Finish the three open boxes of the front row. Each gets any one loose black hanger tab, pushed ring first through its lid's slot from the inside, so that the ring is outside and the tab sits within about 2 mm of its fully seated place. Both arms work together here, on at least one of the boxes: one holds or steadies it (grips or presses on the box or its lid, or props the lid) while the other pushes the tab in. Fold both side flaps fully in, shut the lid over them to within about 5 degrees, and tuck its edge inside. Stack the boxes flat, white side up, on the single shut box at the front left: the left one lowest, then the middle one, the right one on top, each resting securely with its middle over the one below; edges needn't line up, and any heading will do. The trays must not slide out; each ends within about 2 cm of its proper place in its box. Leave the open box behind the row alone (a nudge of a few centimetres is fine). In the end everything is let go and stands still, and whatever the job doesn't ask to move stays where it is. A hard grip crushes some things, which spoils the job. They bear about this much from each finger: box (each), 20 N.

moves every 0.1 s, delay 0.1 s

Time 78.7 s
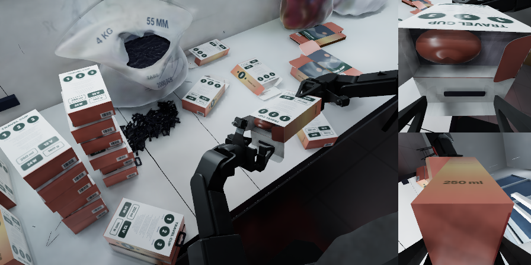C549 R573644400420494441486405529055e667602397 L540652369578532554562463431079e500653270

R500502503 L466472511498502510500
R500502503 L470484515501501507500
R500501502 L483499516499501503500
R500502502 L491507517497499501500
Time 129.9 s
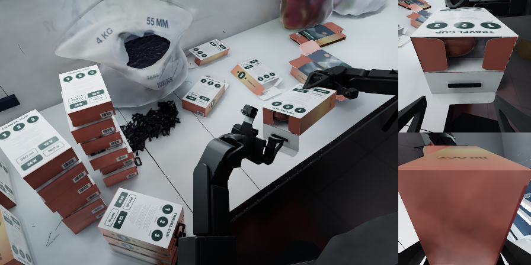C549 R577637402418494443487405529055e676606390 L546641366578532554562469429080e494649268

hold
hold
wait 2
L505519493505496494487
L510538486511492488487
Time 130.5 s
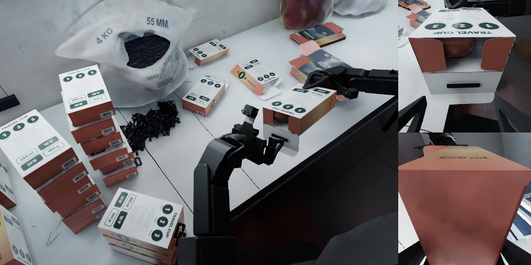C549 R577637402418494443486405529055e676606390 L546640366577526558564474427073e497651265

L515557481504494487494
L514558490500496490500
L514537506500498495500
L516526515498498497500
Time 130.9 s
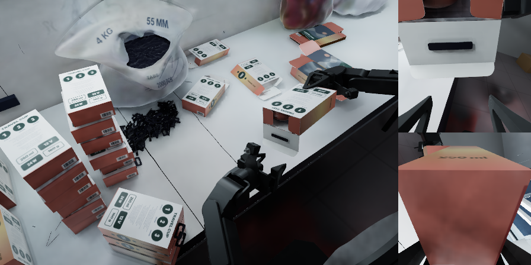C549 R577637402418494443486405529055e676606390 L551660359576514563564471429066e509658255

L525513522
L530507526498500497500
L525500524
L518495519
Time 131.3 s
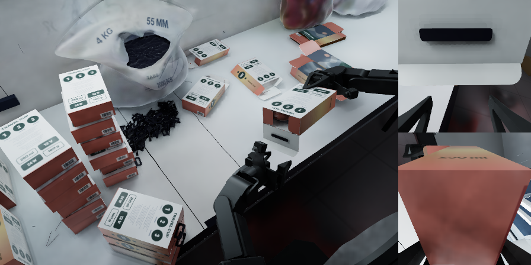C549 R577637402418494443486405529055e676606390 L561663366576513564565469430066e515661260

L502488513
L495483507
L492481503
L490477501
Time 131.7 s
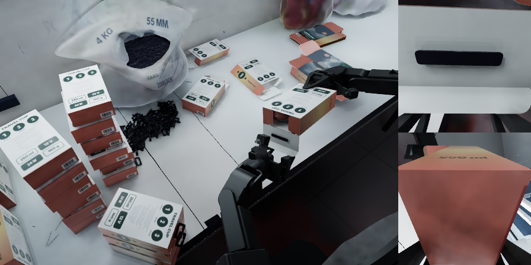C549 R577637402418494443487405529055e676606390 L560660368576515564564466431066e516661263

L492477504503501501500
L496480506503501502500
L499488505
L500492503
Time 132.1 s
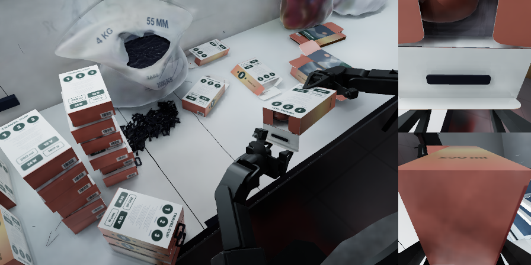C549 R577637402418494443487405529055e676606390 L558655368576515563564468430066e514661263

L504495506508497493500
L508497509514494487500
L512501511513493482500
L514501513513494481500
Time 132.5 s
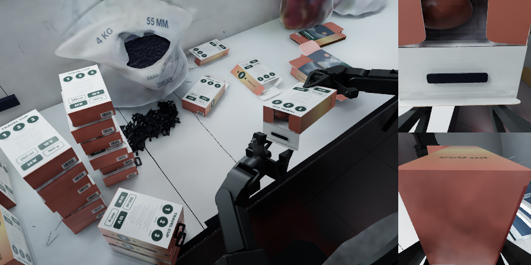C549 R577637402418493443488405529055e676606390 L559653370572494569565472430066e519662263

L510497511512495484500
L506494511509495486500
L503495507505497491500
L501496505501500496500
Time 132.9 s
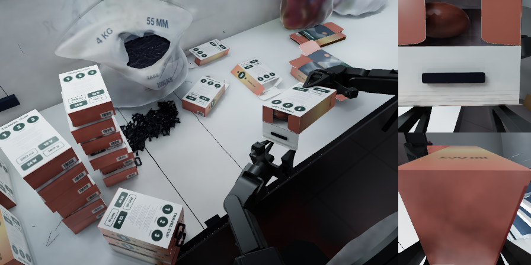C549 R577637403418494443488405529055e676606390 L560652372564473572565470430066e528665263

L497495501
L493492498
L488489494
L486486493501500501500
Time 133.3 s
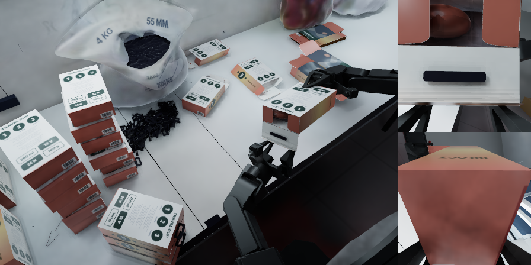C549 R577637403418494443488405529055e676606390 L559652370565473571563467430066e526665262

L484481492496502507500
L483479492491505512500
L487473494491508517500
L490469500491509518500
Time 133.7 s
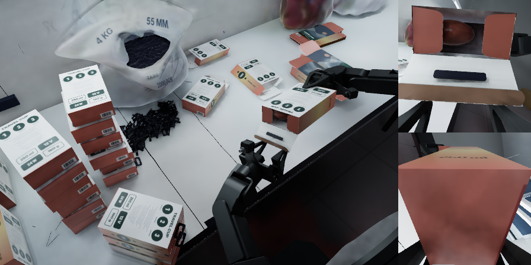C549 R577637402418494443487405529055e676606390 L550649366571494571565464433066e516661259

L494465502495507513500
L496468502498505509500
L498473503498504506500
L498475505499503505500
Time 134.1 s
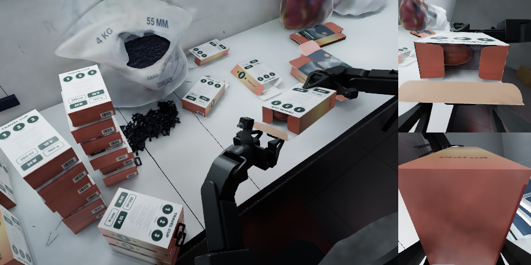C549 R577637402418494443487405529055e676606390 L547638367575510565565467431066e504656263

L503477509501502503500
L508481512
L513488513
L517489514
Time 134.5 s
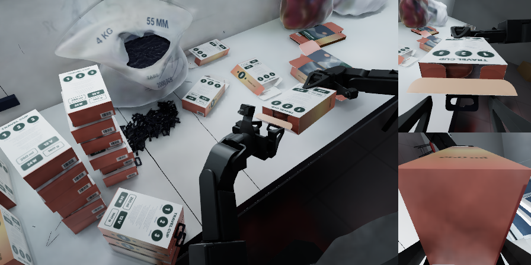C549 R577637402418494443487405529055e676606390 L547633370575513565565468431066e501654268

L516492514
L514494513
L509496510
L506497506
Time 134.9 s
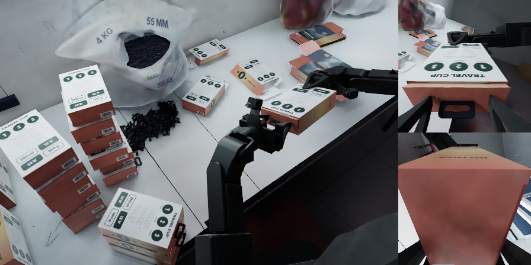C549 R577638402418494443486405529055e676606390 L552631373575512565564469430066e503655272

L502498505
L502498505
L502498505
L502498505
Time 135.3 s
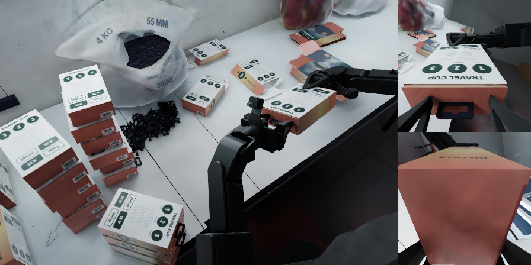C549 R577638402418494443486405529055e676606390 L552631373576512564564469430066e503655272

L502499505
L502501503
L500501502
hold
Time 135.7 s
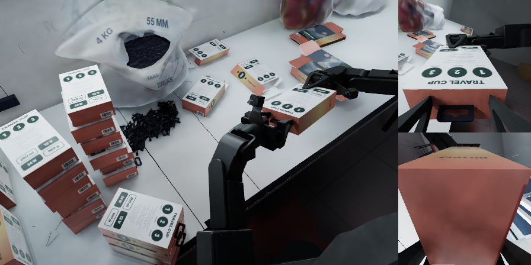C549 R577638402418494443486405529055e676606390 L552630374576511564564469430066e503655273

hold
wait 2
L492501492509501508513
L483502483518502515513
L480502485520502517508
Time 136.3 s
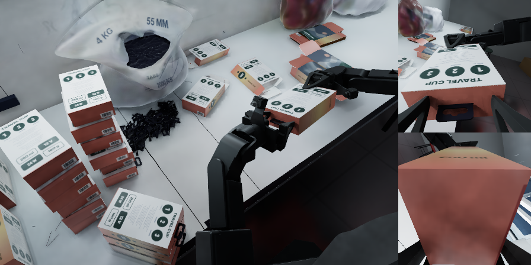C549 R577637402418494443486405529055e676606390 L553630371577510562563487424078e502654273

L481504491519500519500
L490500496520501517500
L493495497521502517500
L495493498522502516500
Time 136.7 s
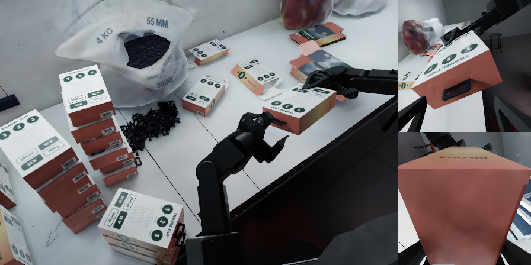C549 R577637402418494443486405529055e676606390 L548634369575514564560527424080e501654271

L497490497523503516500
L499487494523503515500
L500488492524503517500
L502489491524504517500
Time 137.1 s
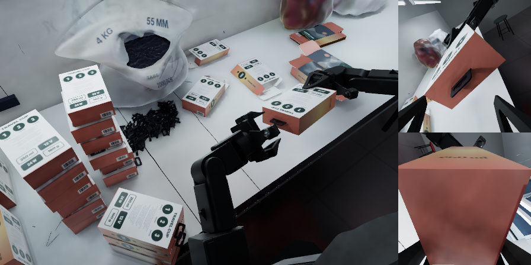C549 R577637402418494443486405529055e676606390 L545633371574510567547563439080e502654271

L503494488522505519500
L501500487520504521500
L501497489521504521500
L508497494516505516500
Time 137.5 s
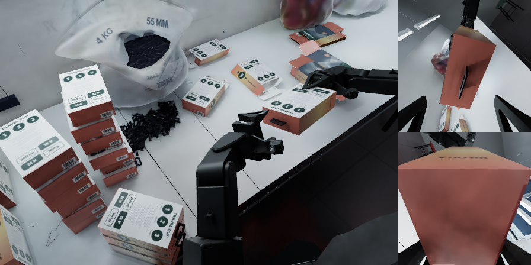C549 R577637402418494443486405529055e676606390 L545633370574508567524590463080e496650268

L512498498511504511500
L517498507507502506500
L523499511
L525498516
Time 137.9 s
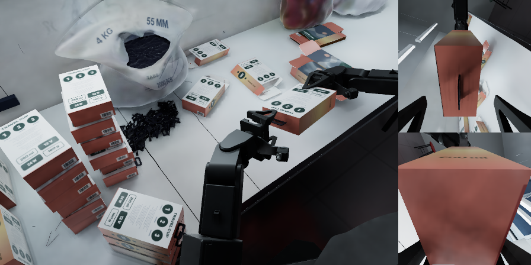C549 R577637402418494443486405529055e676606390 L551633373575509565514595471080e494649271

L521500516
L513502512
L509502509
L504501504
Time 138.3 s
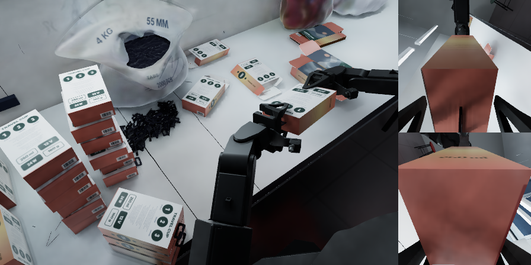C549 R577637402418494443486405529055e676606390 L558633378576509565514595471080e497650278

hold
hold
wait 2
L499499499500500500495
L499499499500500500495
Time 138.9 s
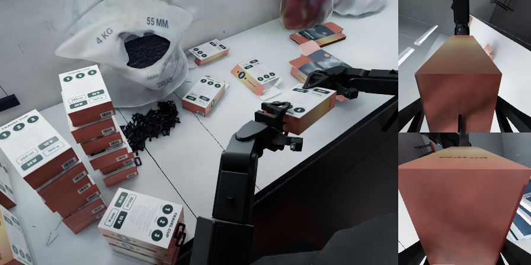C549 R577637402418494443486405529055e676606390 L559633379576509565514595471078e498650279

L499499499500500500494
L500499499500500500494
L500499499500500500494
L500499499500500500494
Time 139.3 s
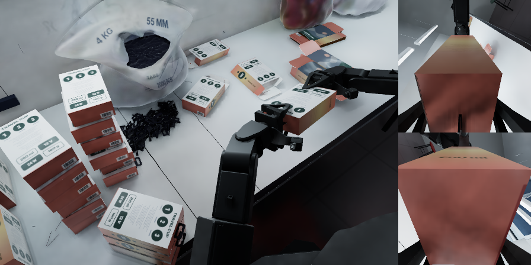C549 R577637402418494443486405529055e676606390 L559633379576509565514595471068e498650279

L500500500500500500494
L500500500500500500494
L500500500500500500494
L500500500500500500494
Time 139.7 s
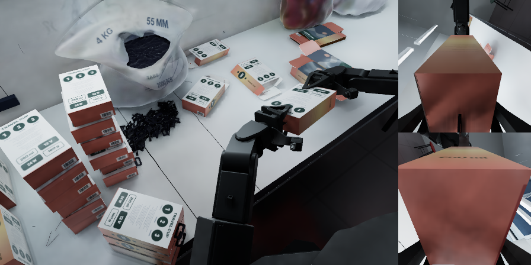C549 R577637402418494443486405529055e676606390 L559633379576509565514595471058e498650279

L500500500500500500494
L500500500500500500494
L500500500500500500494
L500500500500500500495
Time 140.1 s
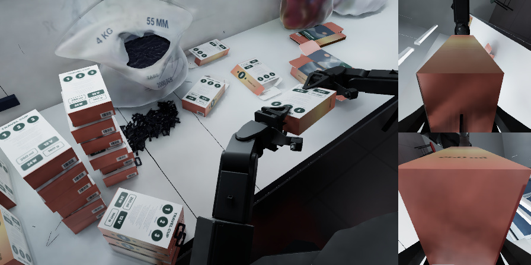C549 R577638402418494443486405529054e676606390 L559633379576509565514595471054e498650279

L500500500500500500495
L500500500500500500507
hold
hold
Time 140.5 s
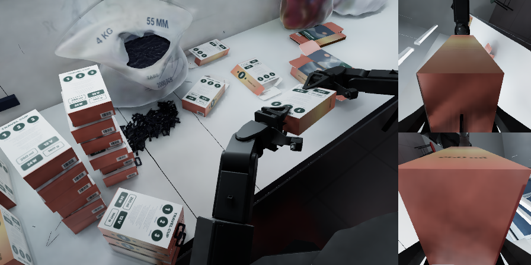C549 R577638402418494443486405529054e676606390 L559633379576509565514595471054e498650279

hold
R500500500500500500526
R500500500500500500526
R500500500500500500515
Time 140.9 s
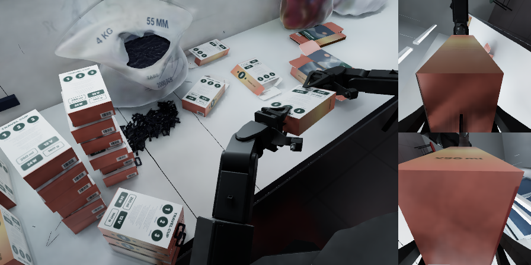C549 R577638402418494443486405529077e676606390 L559634379576509565514594470054e498650279

hold
hold
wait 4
L479499481500496501500
L458498463500492502500
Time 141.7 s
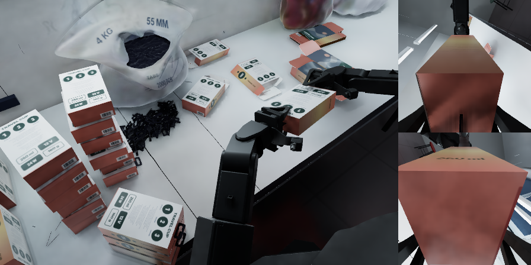C549 R577638402418494443486405529079e676606390 L557633378575509566515594470054e497650273

L452501456501482505500
L464504463501475506500
L485499468503476503500
L490496471503476504500e532515456
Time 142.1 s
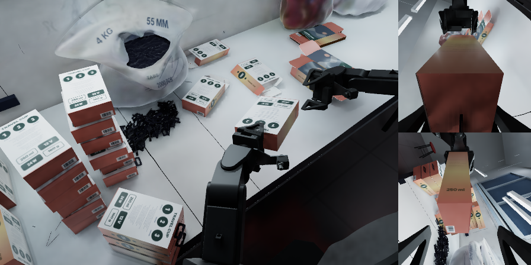C549 R577638402418494443486405529079e676606390 L538637365547515587516595475054e496650253

R501500501 L485497474503475505500e534513461
R503500502 L487498475503475504500
R507500505 L491498476503476503500
R510501508 L490497477503476502500
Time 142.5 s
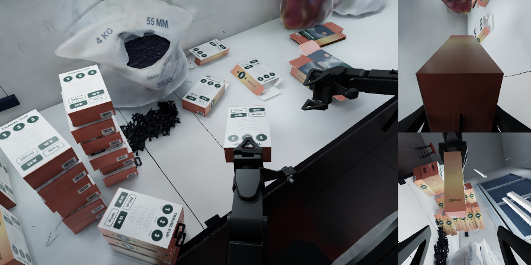C549 R578637402419494441487405529079e676606390 L528641356507517598515597482054e508655238

R512503512 L487498478503475503500
R514503513 L487499478503474503500
R515502514 L488501477503474502500
R516502514 L488502478502475502500e536506489
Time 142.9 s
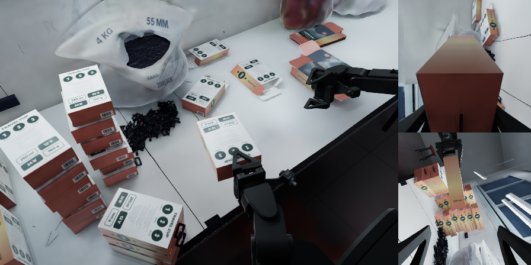C549 R581638404420493441487405529079e676606390 L518642347465513593512599490054e523658230

R516502514 L486504477501475503500e532504492
R516502513 L484506477501475504500
R517502514 L481514476500474502500
R517503514 L477519474499474502500
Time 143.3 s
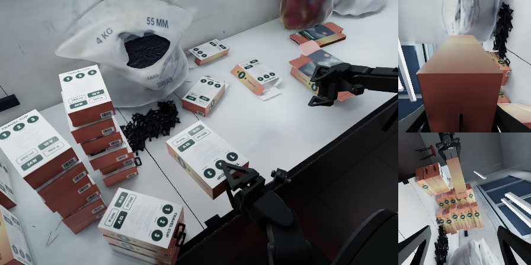C549 R585638407420493441487405529079e678605390 L510642337432506573507600498054e535660227

R519503514500503499500 L469518469499474502500
R520502514500504499500e508489499 L463518464498473503500
R524502514500507498500e513486497 L458520461498475503500
R527505512500508497500 L457523461498479502500
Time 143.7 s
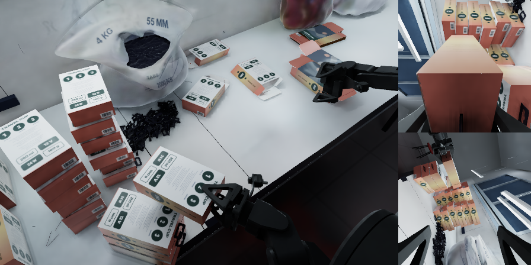C549 R591638411418492444489405529079e680603389 L495646324410501543502600502054e543660226

R528501511500510498500 L470530471497486501500
R529504508499511497500 L484535483497493500500
R527500506499510498500 L495532492497498499500e499497494
R524497505500508499500 L499525495496499499500
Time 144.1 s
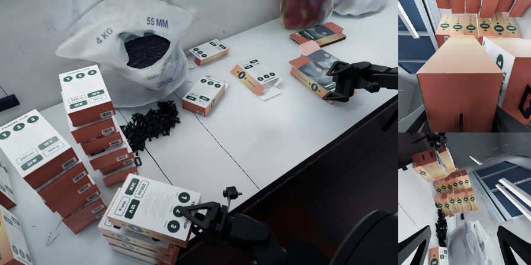C549 R601638416410493457492405531079e686599386 L486656317405499531500600502054e545659224

R518498502500506500500 L500515497497500500500
R515499502500505499500 L501510497
R509499500 L501507497
R506498500 L501504498
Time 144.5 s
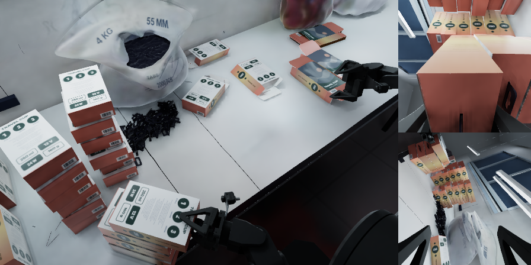C549 R606638417407494463494405531079e690596384 L485659316405500530500600501054e545659224

R503498500 L501503497
R503499499 L501503497
R503499499 L501503497
R503499500 L501503497
R503499500 L500502498
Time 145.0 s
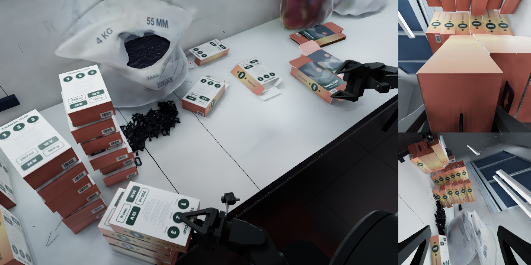C549 R606638416407494463494405531079e690595383 L485660316405500530500600501054e545659224

R502500500
hold
hold
hold
L500501500500500500514
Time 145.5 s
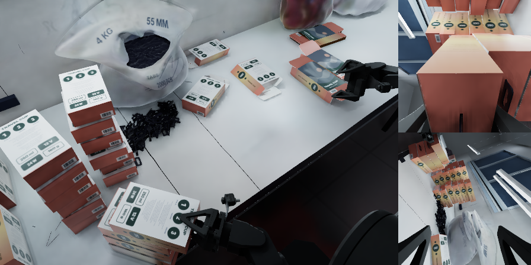C549 R606638416407494463494405531079e690595383 L485660316405500530500600500054e545659223

L500501500500500500514
L500501500499500499509
hold
hold
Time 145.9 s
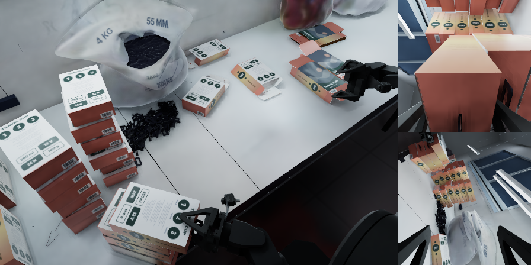C549 R606638416407494463494405531079e690595383 L485660316405500530500600499067e545659223

hold
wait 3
L510500497
L519500494
L531500491
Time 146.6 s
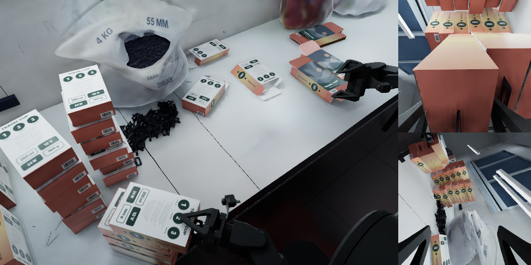C549 R606638416407494463494405531079e690595383 L488661314405500530499600498068e547658222

L536498492
L532498494502500499500
L525498496
L513496499
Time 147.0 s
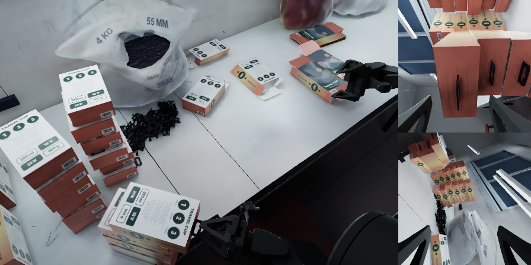C549 R606638416407494463494405531079e690595383 L499661310405499531498600498068e552656218

L506495501
L502484502
L502477502
L503480502504499500500
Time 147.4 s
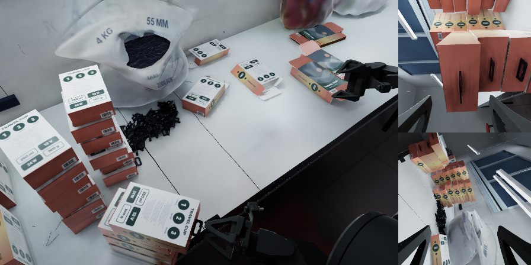C549 R606638416407494463494405531079e690595383 L500658310405500530499600497068e554656217

L503489501504499499500
L493497505
L482497508
L473494510
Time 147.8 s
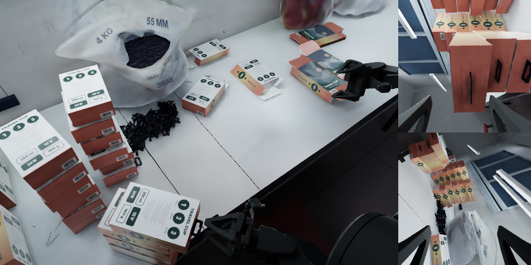C549 R606638416407494463494405531079e690595383 L498657311405503531502600498068e552656218

L468493511
L470495509
L473499508
L476500507
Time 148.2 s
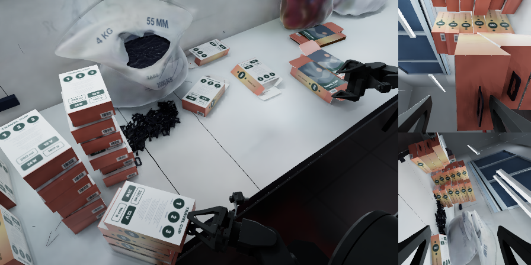C549 R606638416407494463494405531079e690595383 L488655315405501531501600501068e547658222

L478500506
L484501505
L489501504
L499501501
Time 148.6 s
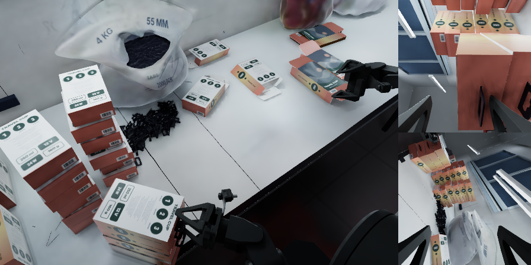C549 R606638416407494463494405531079e690595383 L483655316405500530501600501068e544659224

L505500499
L517500496
L527499493
L529500494
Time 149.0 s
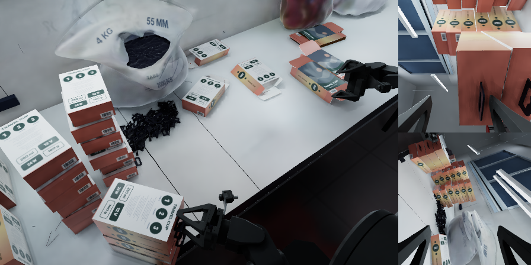C549 R606638416407494463494405531079e690595383 L487655314405499530499600498068e545659223

L523497497
L511495500
L505497501
L503497501
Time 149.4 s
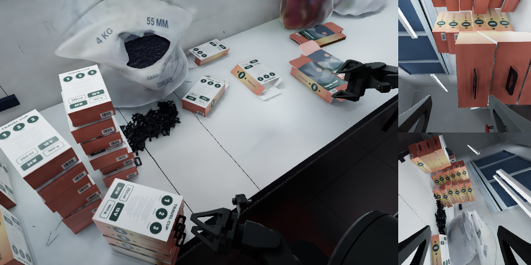C549 R606638416407494463494405531079e690595383 L492655313405500530500600499068e549658220

L503497501
L503497501
L503497501
L502498501
hold
L517479499
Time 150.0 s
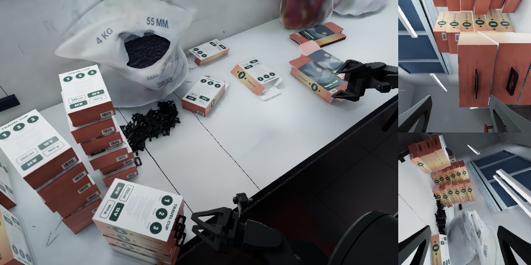C549 R606638416407494463494405531079e690595383 L492655313405500530500600500068e551658221

L533459497
L533453499504501499500
L523458500504500500500
L510476500
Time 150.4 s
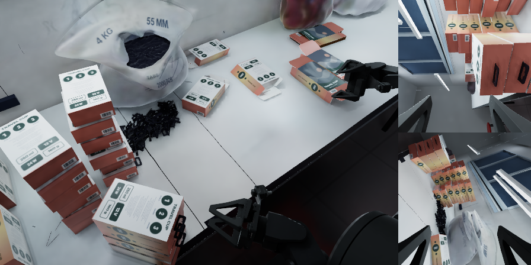C549 R606638416407494463494405531079e690595383 L504640312404500529499600497068e556658221

L503491501503501499500
hold
hold
hold
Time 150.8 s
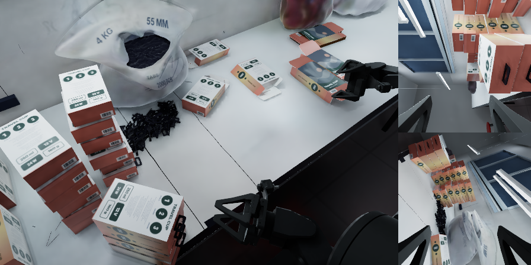C549 R606638416407494463494405531079e690595383 L505638312404500530500600500068e558658222

hold
hold
hold
hold
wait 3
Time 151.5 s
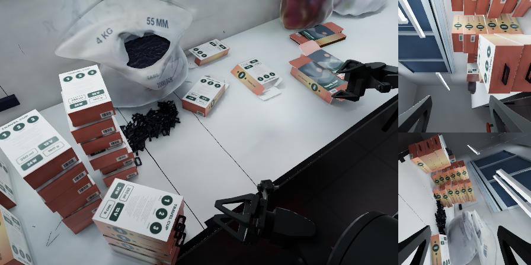C549 R606638416407494463494405531079e690595383 L505638312405500530500600500068e558658222

hold
hold
hold
hold
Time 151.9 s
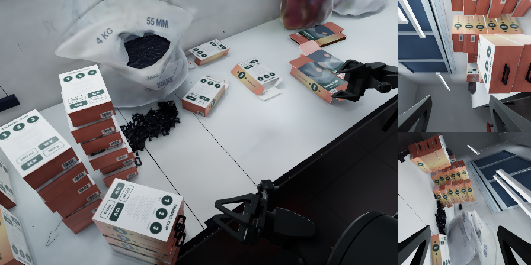C549 R606638416407494463494405531079e690595383 L505638312405500530500600500068e558658222

done
